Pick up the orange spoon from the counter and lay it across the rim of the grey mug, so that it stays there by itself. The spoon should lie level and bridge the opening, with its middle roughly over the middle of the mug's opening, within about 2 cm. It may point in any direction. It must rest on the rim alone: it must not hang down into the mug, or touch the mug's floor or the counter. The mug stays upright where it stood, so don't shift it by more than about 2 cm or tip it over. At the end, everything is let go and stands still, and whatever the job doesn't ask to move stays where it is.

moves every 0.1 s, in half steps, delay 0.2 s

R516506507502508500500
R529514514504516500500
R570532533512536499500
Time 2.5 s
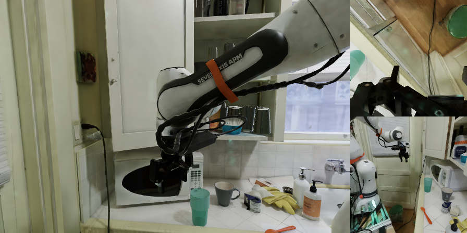C506 R499568387501600508426506433088e592471312

R607544549518552497500
R638554563524564496494
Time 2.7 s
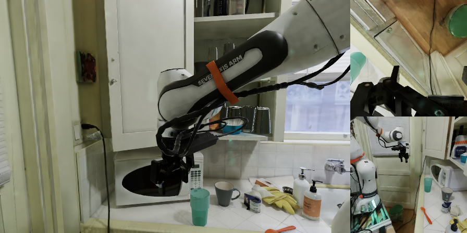C506 R501570389501600509422506437088e592471311

R654558566526572496494
R660560564528574496494
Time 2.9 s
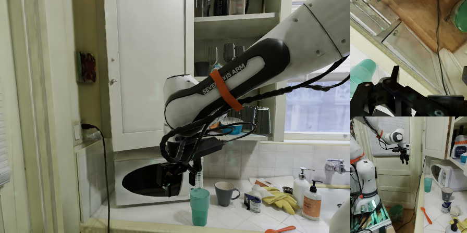C506 R507573392503599511416509446088e592471310

R662560562530576496500
R660558562530576496500
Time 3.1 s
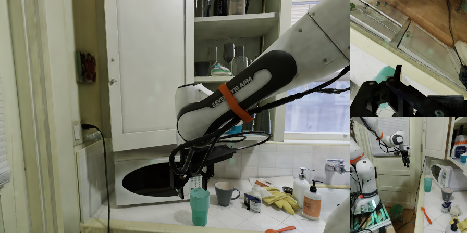C506 R521580399508598516406512468082e592472306

R658558562530576496500
R658558562530576494500
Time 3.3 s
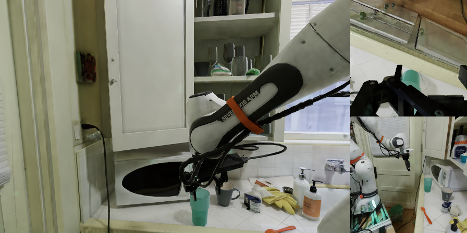C506 R533585404512597520402515488081e591473304

R656558564530576494500
R654560564528576494494
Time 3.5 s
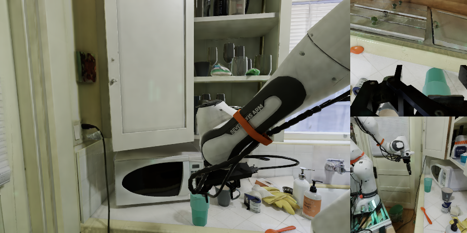C506 R541589407516596523401515503081e588473302

R650564564526576494494
R648570566524576496494
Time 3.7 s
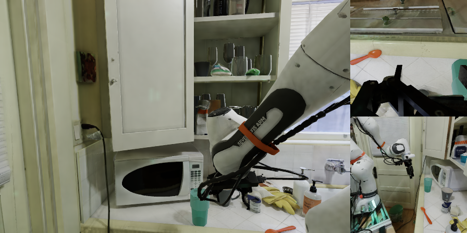C506 R553593412522594526404516524080e584473303

R644574567522576497500
R638580567522576499500
